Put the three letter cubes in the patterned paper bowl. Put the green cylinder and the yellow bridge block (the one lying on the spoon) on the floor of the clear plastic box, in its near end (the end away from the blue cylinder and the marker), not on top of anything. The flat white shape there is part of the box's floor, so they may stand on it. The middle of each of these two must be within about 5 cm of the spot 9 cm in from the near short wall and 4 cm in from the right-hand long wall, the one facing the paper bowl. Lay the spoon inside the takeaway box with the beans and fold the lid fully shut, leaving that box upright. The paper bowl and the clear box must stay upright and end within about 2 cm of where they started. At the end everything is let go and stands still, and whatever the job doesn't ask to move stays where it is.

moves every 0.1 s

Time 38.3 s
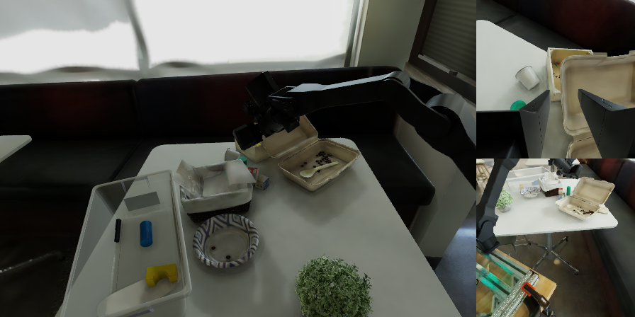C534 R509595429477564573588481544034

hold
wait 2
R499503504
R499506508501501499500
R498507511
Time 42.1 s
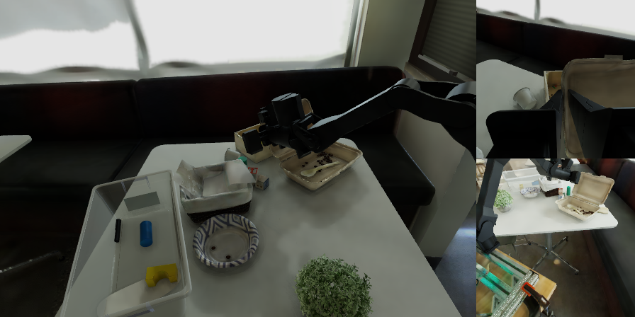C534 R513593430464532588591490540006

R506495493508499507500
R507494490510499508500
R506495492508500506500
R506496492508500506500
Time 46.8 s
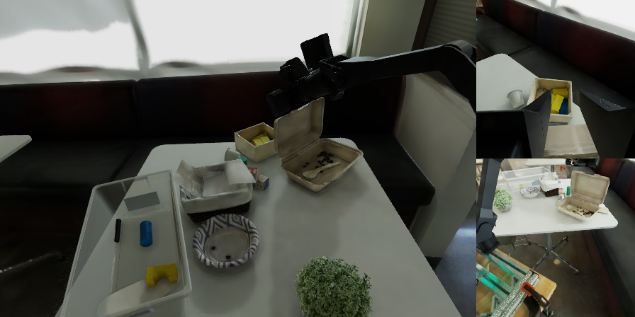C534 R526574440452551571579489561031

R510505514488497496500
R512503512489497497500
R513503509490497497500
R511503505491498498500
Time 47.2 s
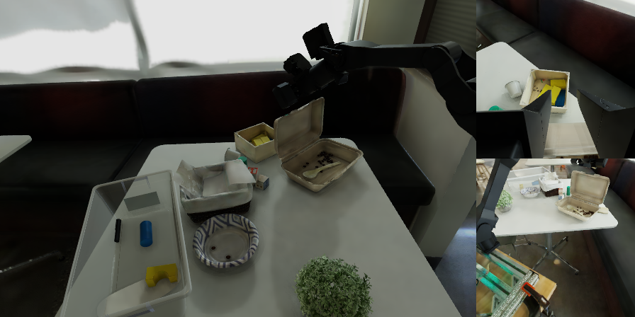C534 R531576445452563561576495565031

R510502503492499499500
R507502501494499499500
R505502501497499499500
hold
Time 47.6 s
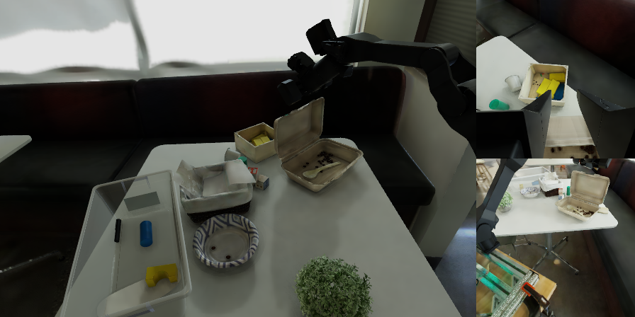C534 R534576446452568556576499565031

hold
hold
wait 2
R499506499499500499500
R499512498497500498500
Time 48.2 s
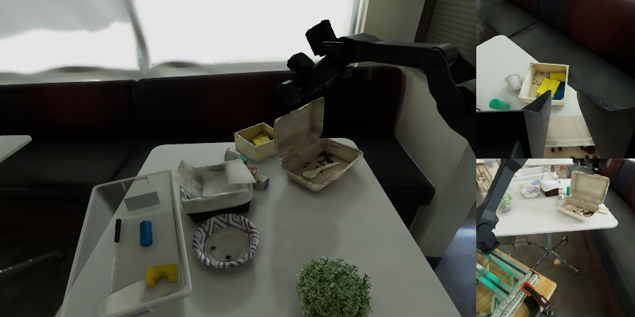C534 R534577445452568555575499566031

R498513498497499498500
R500513499497500498500
R501513500497500498500
R501511500
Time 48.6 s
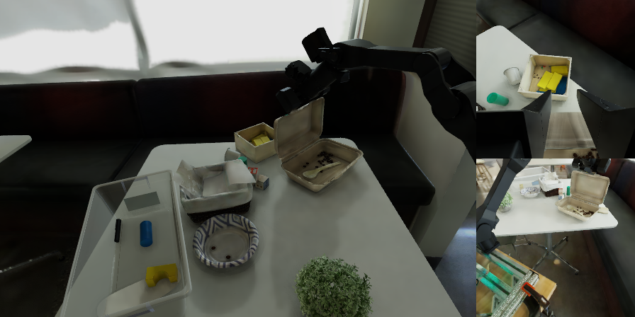C534 R533583444454572552575500566031

R504507495497500497500
R508505491495500495500
R509502491495500495500
R509501490496500496500
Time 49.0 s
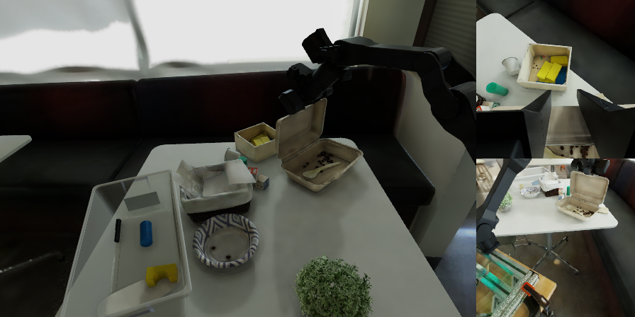C534 R536584441458577547575500566031

R510501489496500496500
R510501489495500496500
R507499492497500497500
R508501491497500497500
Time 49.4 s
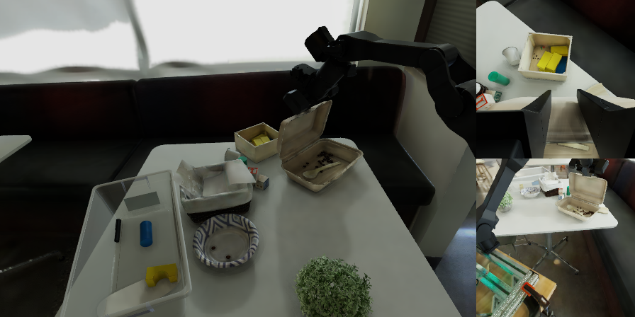C534 R539584438461581543575500567031

R510502490496501497500
R510502488496501497500
R510502489496500497500
R510503489496500496500
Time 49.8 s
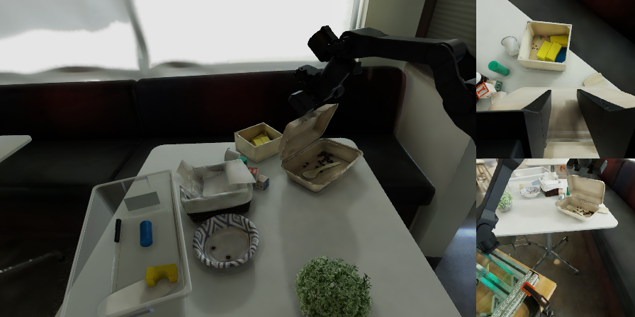C534 R543585433465585539575500566031

R510504489495500496500
R510505489495500495500
R509504490496500496500
R509504491496500496500
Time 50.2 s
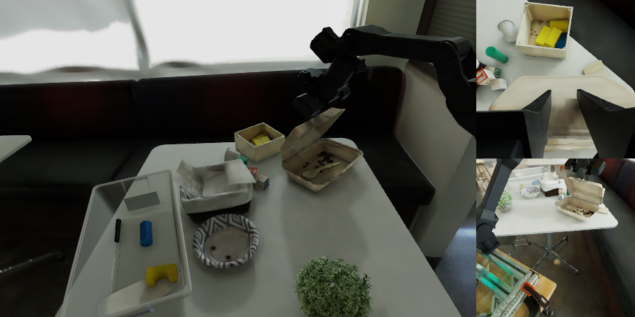C534 R547586429470589533575500566031

R509506490495500496500
R510507490494500495500
R508506492496500496500
R508505493497501497500
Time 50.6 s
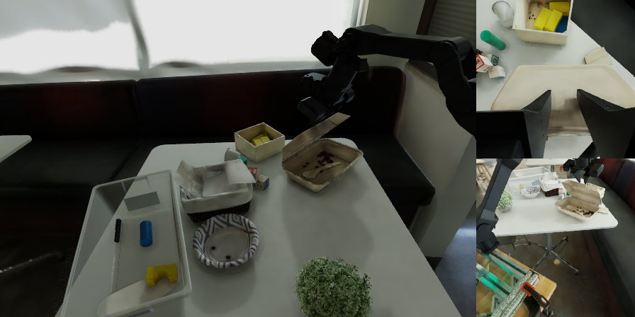C534 R550588425475593528574500567031

R508507492498501498500
R509508490498500498500
R508506492
R507506492
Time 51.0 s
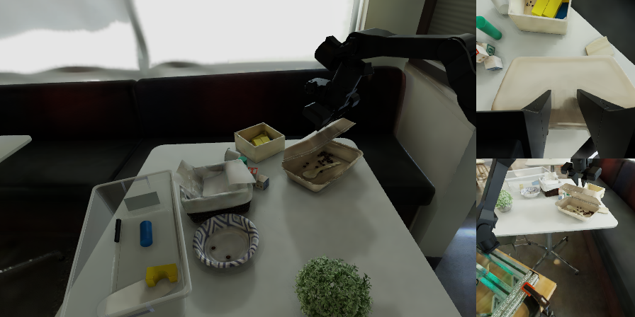C534 R554591421478594525575500567031

R507507492
R508509492
R507507494
R506508494
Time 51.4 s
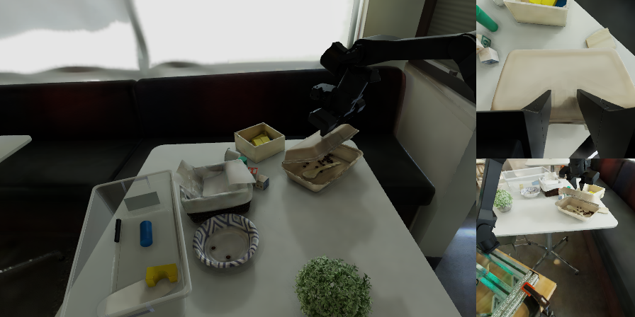C534 R557594419478594525575500566031

R506509493
R507511493
R505509495
R504509495
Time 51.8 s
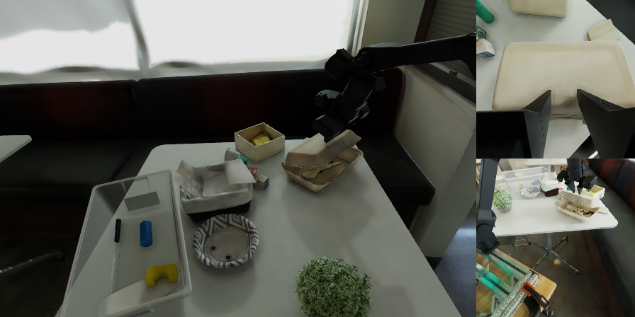C534 R559598416478594526575499566031

R505511495
R506513494
R504509496
R501498498
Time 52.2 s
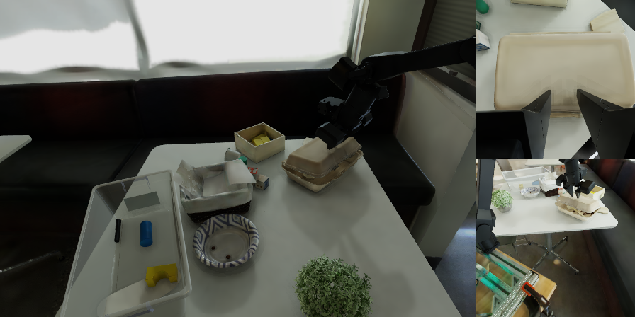C534 R561602414478594525575500566031

R501488499
R494479499500493500520
R488475497501485501520
R481475496502482502510
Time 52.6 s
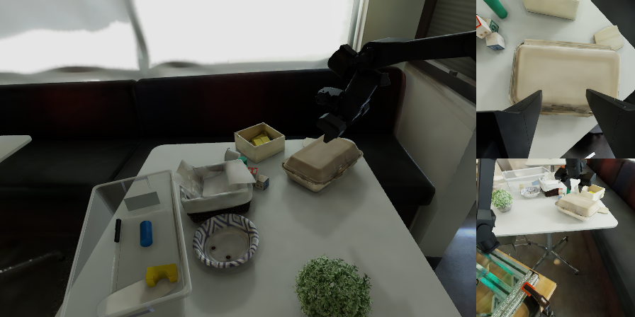C534 R558593413474594523566500576053

R477478495502482502500
R485487497501489501500
R495496499500496501500
hold
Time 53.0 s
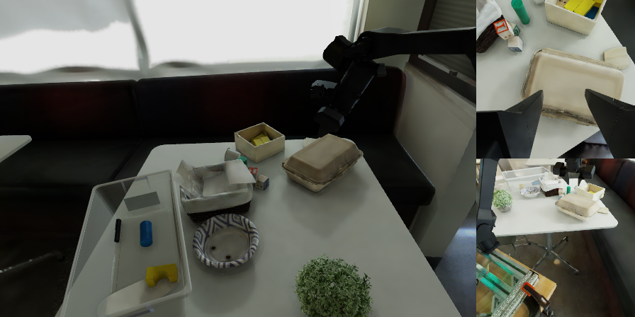C534 R553589412469593520555500584051

hold
hold
hold
R489503501501496500500
R461511503503484502500
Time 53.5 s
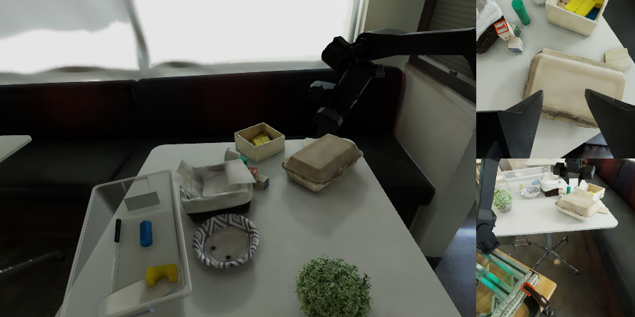C534 R550590413468593520552500586051

R427522500505470505500
R405531493507461507500
R402535483507460507500
R416534477507465507500
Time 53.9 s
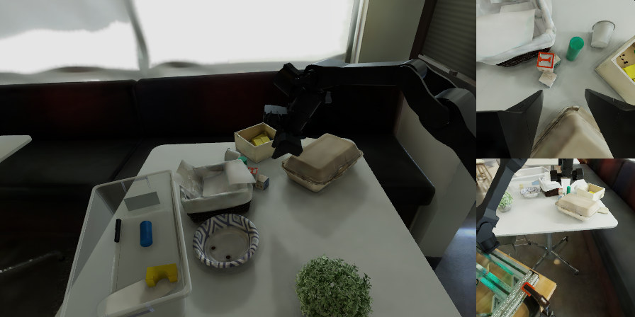C534 R515603408452587506503496600051

R446523481505477505500
R478510492502491502500
R497501500
R501498502
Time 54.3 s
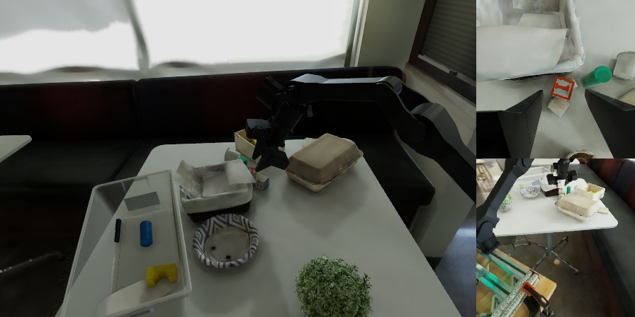C534 R505608404448586501490493599051

hold
hold
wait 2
R498505501
R495511501499500501500
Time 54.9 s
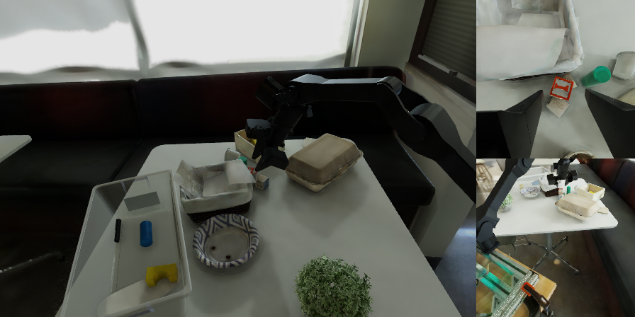C534 R505608404448586501490493599051

R496510500
R496509499499499501500
R495510500499499501500
R496508500
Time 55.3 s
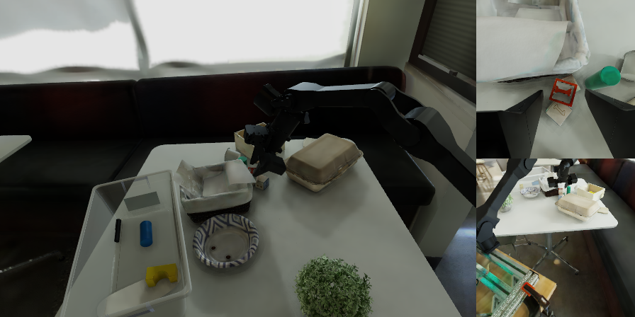C534 R503613404447585499489494599051

R496509500
R494510501500500501500
R496508500
R498506499
